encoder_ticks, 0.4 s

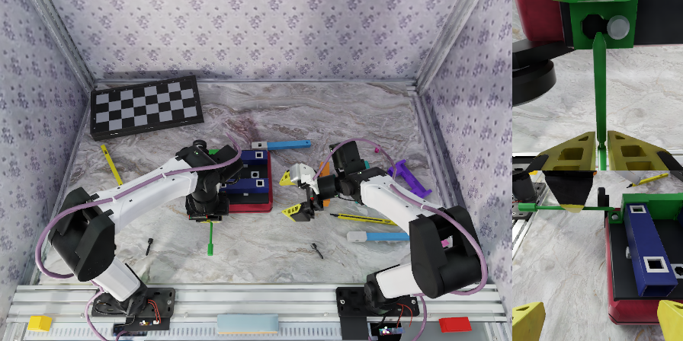R joints 18 82 42 -19 -61 -54, 232 -77 134, -2 91 -42, 100 2 -1, 76. L joints -45 91 69 -69 3 -45, 186 112 100, -5 -1 -100, 2 -100 1, 5. Camera -170 -2 953, 50 0 -86, 0 -100 0
2253,2975,2528,1832,1358,1431,76,1532,3086,2830,1264,2081,1535,5

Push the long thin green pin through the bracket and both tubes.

2253,2975,2528,1831,1358,1431,76,1535,3090,2832,1271,2058,1537,0
